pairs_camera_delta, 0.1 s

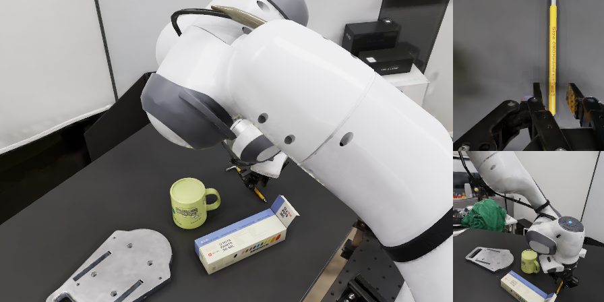R 82 88 1124, -13 57 81, 87 -33 38, 33. Camera 851, 0 -74 -67

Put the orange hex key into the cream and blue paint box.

position x=+0 y=+3 z=+4 rotation rx=-0.1 ry=-0.1 rz=+0.0 grip=+1
